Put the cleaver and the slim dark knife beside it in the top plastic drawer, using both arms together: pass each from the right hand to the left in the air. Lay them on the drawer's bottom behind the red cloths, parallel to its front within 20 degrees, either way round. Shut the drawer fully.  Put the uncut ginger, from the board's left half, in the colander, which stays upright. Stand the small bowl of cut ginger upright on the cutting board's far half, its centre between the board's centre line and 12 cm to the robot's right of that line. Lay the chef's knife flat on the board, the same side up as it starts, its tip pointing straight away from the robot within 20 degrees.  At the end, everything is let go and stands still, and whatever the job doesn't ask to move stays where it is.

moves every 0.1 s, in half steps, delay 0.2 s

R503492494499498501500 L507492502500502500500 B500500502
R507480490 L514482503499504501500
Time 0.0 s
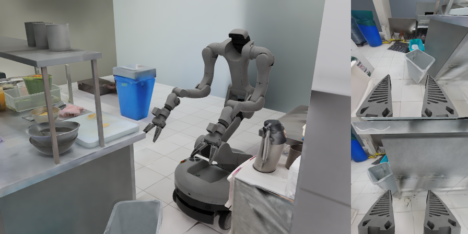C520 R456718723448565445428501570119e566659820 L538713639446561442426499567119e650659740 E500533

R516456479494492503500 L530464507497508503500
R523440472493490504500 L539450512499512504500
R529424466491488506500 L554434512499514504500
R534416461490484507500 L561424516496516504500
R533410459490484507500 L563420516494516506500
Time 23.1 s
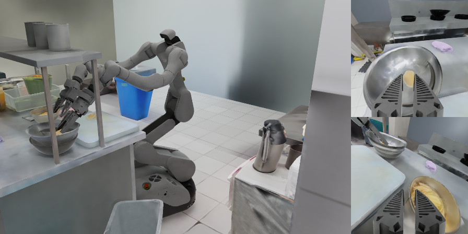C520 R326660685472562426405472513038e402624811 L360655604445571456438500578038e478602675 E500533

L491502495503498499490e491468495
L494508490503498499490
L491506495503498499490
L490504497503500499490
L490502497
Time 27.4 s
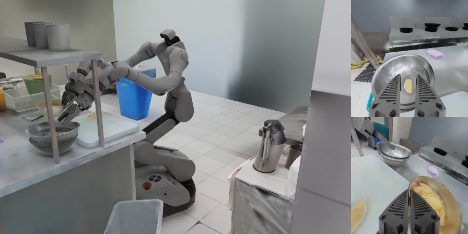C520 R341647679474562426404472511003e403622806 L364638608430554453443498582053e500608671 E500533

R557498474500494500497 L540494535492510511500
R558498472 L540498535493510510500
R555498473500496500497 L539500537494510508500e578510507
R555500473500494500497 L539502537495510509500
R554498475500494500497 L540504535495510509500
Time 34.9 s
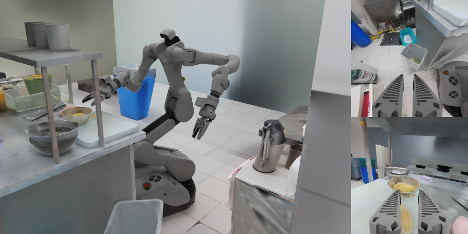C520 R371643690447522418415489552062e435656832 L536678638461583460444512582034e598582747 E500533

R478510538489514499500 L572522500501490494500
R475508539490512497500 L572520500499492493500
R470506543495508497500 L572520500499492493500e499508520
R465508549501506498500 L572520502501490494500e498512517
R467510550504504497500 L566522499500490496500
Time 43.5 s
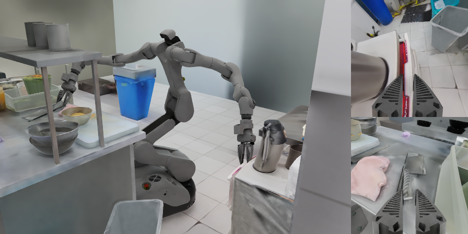C520 R302671767469574440406488533042e396619861 L600712625494587451429531564034e596597742 E500533

R505502503503510506500
R505504503502508505500
R504506505
R503508504
hold
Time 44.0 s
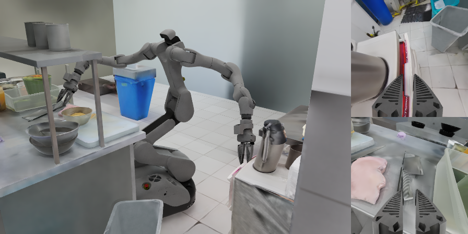C520 R302670767463573443409483538042e398621862 L600712625494587451429531564034e596597742 E500533

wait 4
R499500497
R498498495
R495498488
R492496485
R490496481501498498500
R489496478
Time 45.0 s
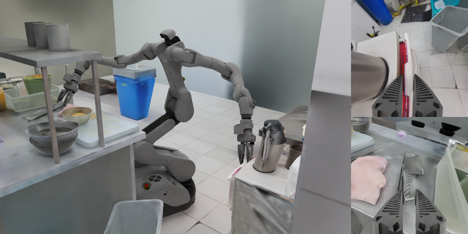C520 R302670766463573443409484538042e397621861 L600712625494587451429531564034e596597742 E500533

R487490473499498497500
R490492472
R490490472496496498500
R492494473497494496500
R489496474497494496500
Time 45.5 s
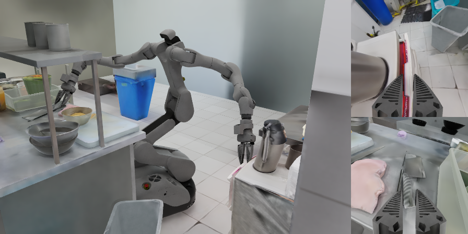C520 R300671760467575442408487536042e394619854 L600712625494587451429531564034e596597742 E500533

R488492471497494496500
R489492474497494496500
R489490474497494496500
R491492482
R492492485498496499500
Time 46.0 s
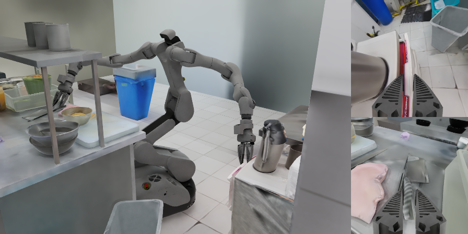C520 R299671754473575440406491532042e392617848 L600712625494587451429531564034e596597742 E500533

R496498486
R495496488498496499500
R498498495
R498498499499496497500
R504500502
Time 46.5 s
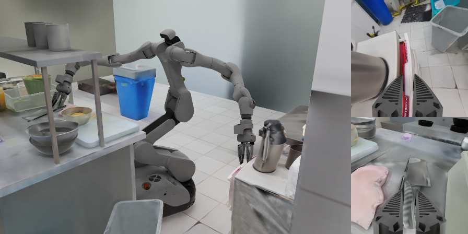C520 R298670752475574438405493530042e391616845 L600712625494587451429531564034e596597742 E500533

R503498504498496499500
R503500504
R502504505
R503506506501498498500
R504504502
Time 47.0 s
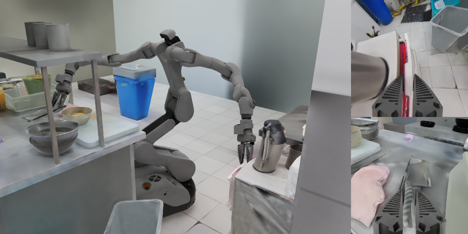C520 R299671753477574437404494527042e391615845 L600712625494587451429531564034e596597742 E500533

hold
hold
hold
R498498499500500500460 L500500500500500500466
R500500500500500500460 L500500500500500500466
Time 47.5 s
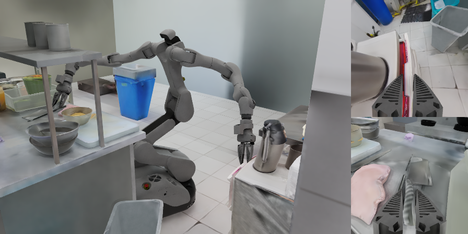C520 R300671753479575437404495527042e391615845 L600712625494587451429531564034e596597742 E500533

R500500500500500500472 L501500498500500500476
R500500500500500500472 L501500498500500500476
R500500500500500500472 L500500500500500500476
hold
hold
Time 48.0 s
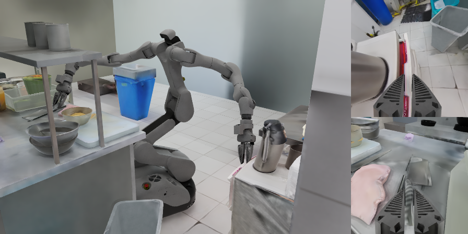C520 R299671753479575437404495527029e391615846 L600712626493587451429531564025e596597743 E500533

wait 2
R502492501496500500490 L491500509
R504486500493500501490 L483500516
R510472503485500503490 L468500531
R516462504479498505490 L454500544
R524470506480500508490 L446500551
R532476503481502506490 L445498552
R528492503487500502490 L461498536
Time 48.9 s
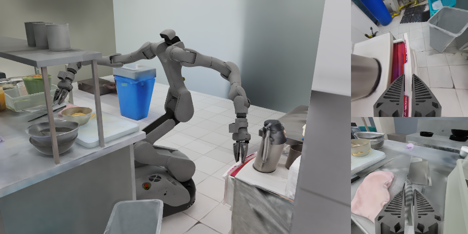C520 R302661752476564427404495527029e394619855 L592712633494587450429531563025e596596749 E500533

R533498502489500503490 L460500538
R542482493484502505490 L452500545
R533496497490502502490 L467498532
R540508496493502501490 L467498532
R551492489486504504490 L455500542
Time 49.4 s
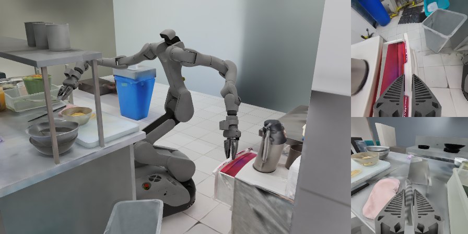C520 R310657752473554420404495529029e402625867 L581712642494587451429531564025e595596758 E500533

R567496485485502503490 L450498548
R572506488486502501490 L450498548
R573502486486504501490 L447498549
R576504484486504501490e560538532 L446498551
R549508489493502501490e540528514 L467498532
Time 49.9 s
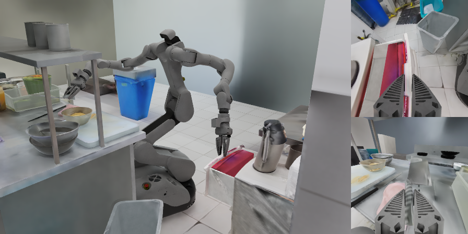C520 R324652748468541415406495533029e412631876 L569712653494587451429531563025e593596765 E500533

R552508487491502500490 L468498531
R558492485486506504490 L458500541
R553498485488502501490 L467498532
R555500486489502499490 L471498530
R554488488485506503490 L468500531
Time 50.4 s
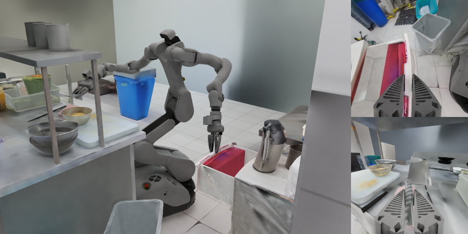C520 R338651745465533412407496536029e424637881 L560712662493587451429531563025e592596772 E500533

R560492484486502501490 L471498530
R549498490488502501490 L479498523e504480500
R536492492490504502490 L485500515e508478493
R531492494492504502490 L492500511
R523492494494502503490 L492500511
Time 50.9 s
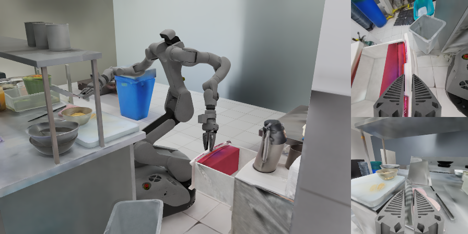C520 R350649741461523411408498539029e434641884 L553712668494587451429531563025e591595774 E500533

R518492496495502502490 L492500511
R513494498 L494500508
R511496497496500500490 L497500505e507484490
R510496498 L498500504e508482489
R511496497496502500490
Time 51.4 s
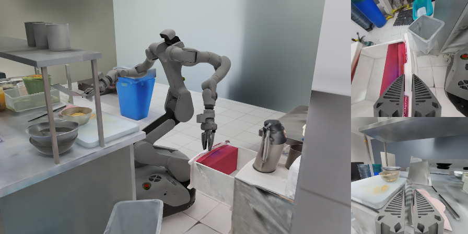C520 R354648740460519410409498541029e439643885 L552712669494587451429531563025e591593773 E500533

R511496497e516510495
R511496497
R507496499497500501490
hold
R500496500 Le503490495
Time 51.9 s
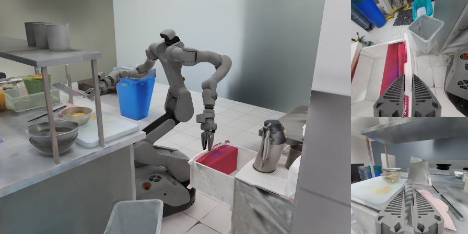C520 R357648740459518410409499541029e441644885 L552712670494587451429531564025e592592772 E500533

Le503490495
hold
hold
hold
hold
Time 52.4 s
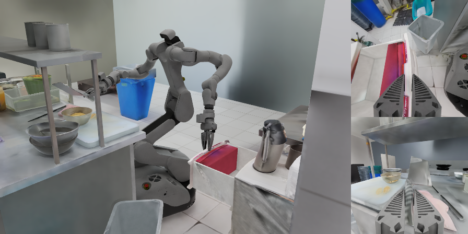C520 R357647740459517410409499541029e441644885 L552712670493587451429531564025e592591771 E500533

R510502494500496500490 L500500500498498499526
R522502489502492501490 L500500500498498499526
R542504477503484504490 L501496503500500500522
R559502466503478506490 L499494502
R540498476503484504490 L499494502
R537498477503484504490 L497486505
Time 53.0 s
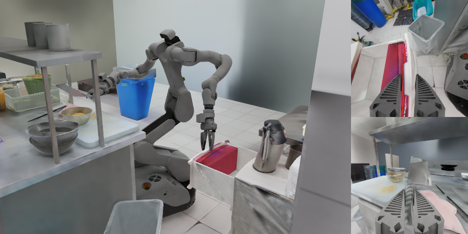C520 R366648735470518406405497530028e440644885 L552711670494587450429531563049e592590772 E500533

R554502467504480505490 L497474510
R560500464503476506490 L498470512e500464509
R534496479502486505490 L498482508e501472503
R531496480503488504490 L489474503500504500500
R550502470504480505490 L478458504499508502500
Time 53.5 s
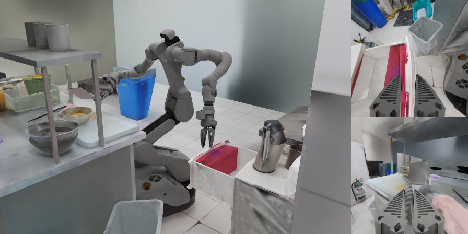C520 R378649728484520403401493515028e435643883 L551705671494587450429531564049e592584773 E500533

R563500463503474506490 L474452507499508502500
R529496479502486505490 L484472505
R530494477503488504490 L472476501501508503500
R551502468504480505490e482510470 L453466495501514503500
R560498464503476506490e477512463 L445460493499516502500
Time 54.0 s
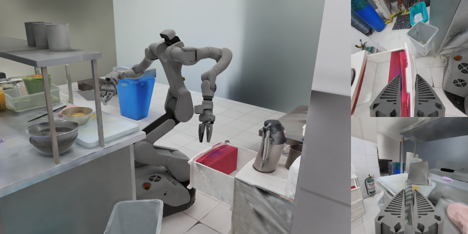C520 R390651722498522403400490500028e431643880 L546697671489586450433531568049e592579773 E500533

R530494477501488503490 L465478497499510502500
R530496477501488503490 L462480496501512503500
R550504470504480505490 L445470489501516503500
R559500466504476505490 L432464487499520502500e510520473
R528494476501486503490 L454480494499512502500e505522487
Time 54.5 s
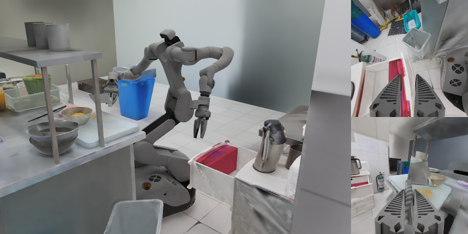C520 R404652715515525404403487482028e427645873 L535689668482586452442530575049e594577770 E500533

R531496476502488505490 L459478492498512504500
R552504471504482509490 L449468489498518504500
R561502466506478510490 L437466491498522504500
R554504465507480513490 L443470497498522504500
R554506465506482514490 L450472505500524504500e502490492
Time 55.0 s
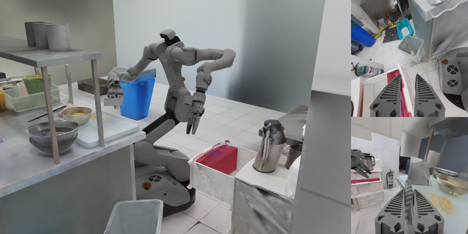C520 R417654708529530409408483465028e422646864 L523681666474585454453530583049e595577764 E500533

R553504469506484514490 L458474507500524504500e500490500
R553506472508484515490 L469474506496524503500
R559508470508484520490 L474476511496524503500
R556506471506484519490 L480480512498522504500
R556504471507484517490 L481480510498524504500e495506518
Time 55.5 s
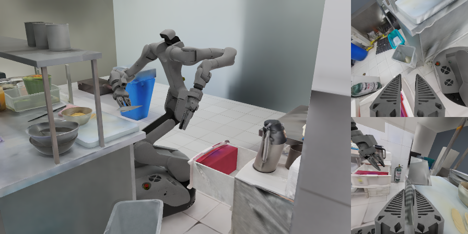C520 R432659701537542417417474450028e416645852 L512674669461583461472529591049e595574762 E500533

R557510469509484518490 L480476512496526503500e496518520
R553508472509484518490 L475476509495522504500
R552508471508486520490 L477476510496522503500
R555510468508484520490 L478476511498524504500e501522503
R553508472507484517490 L478480511498524504500e501534503
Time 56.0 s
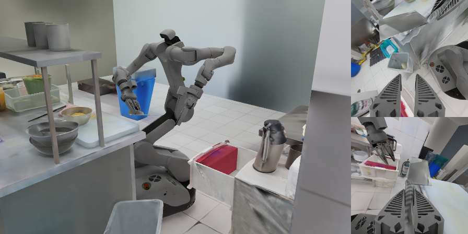C520 R448663695541554427431467436028e411642837 L506669673451582470492530595049e595573765 E500533

R550508470506486519490 L473476508495524504500
R555512468508486520490 L471476512495526504500
R554510470509486518490 L474478511497524505500e505524487
R553508469508484520490 L473478513497526505500e507524479
R555512468508484520490 L468476510495528504500
